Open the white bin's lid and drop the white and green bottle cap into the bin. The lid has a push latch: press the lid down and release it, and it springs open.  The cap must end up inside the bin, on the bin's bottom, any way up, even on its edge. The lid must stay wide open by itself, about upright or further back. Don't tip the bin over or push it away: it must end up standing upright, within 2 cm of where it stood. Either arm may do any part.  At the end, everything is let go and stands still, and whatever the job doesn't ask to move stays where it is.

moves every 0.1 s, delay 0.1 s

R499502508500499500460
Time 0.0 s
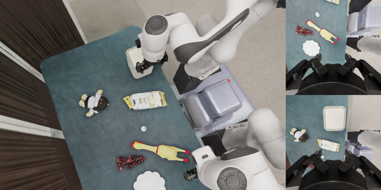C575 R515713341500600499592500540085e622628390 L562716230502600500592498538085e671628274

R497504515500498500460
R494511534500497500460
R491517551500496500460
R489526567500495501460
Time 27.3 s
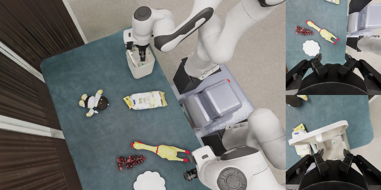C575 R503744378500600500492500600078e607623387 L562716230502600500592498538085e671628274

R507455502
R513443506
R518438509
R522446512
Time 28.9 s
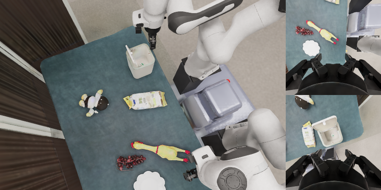C575 R515718382499600499493501600085e634635391 L562716230502600500592498538085e671628274

R498500502
R498500502
R498500501
R498500500
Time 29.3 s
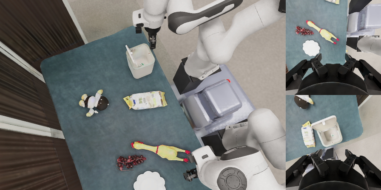C575 R515718382499600499493501600085e634635391 L562716230502600500592498538085e671628274

R498500500
R498500500
R498500500
R498500499
R498500499
R498500499
R498500499
R498500499
R498500499
R498500499
hold
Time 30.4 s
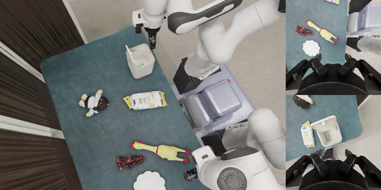C575 R514718382500600500493500600085e633634391 L562716230502600500592498538085e671628274

hold
hold
hold
hold
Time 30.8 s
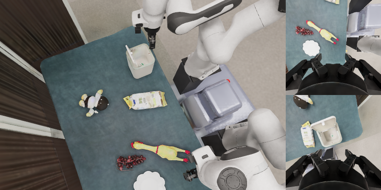C575 R514718382500600500493500600085e633634390 L562716230502600500592498538085e671628274

hold
hold
hold
hold
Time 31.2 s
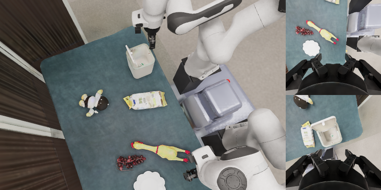C575 R514718382500600500492500600085e633634391 L562716230502600500592498538085e671628274

done
